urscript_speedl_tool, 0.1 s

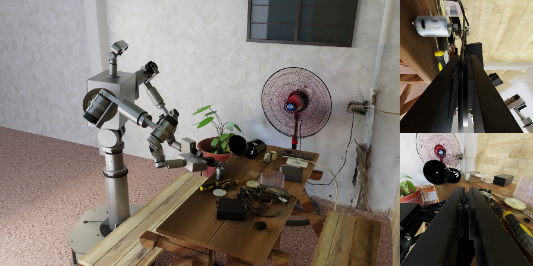R 57 764 1680, 81 17 56, 57 -1 -82, 5. L 9 781 1731, 59 0 -81, 0 -100 0, 6. Camera 875, 0 34 94, 100 0 0

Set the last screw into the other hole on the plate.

speedl(in_tool([0.000, 0.000, 0.000, 0.00, 0.00, 0.00]), a=5) # right
rq_move(237) # right
speedl(in_tool([0.000, 0.000, 0.000, 0.00, 0.00, 0.00]), a=5) # left
rq_move(253) # left
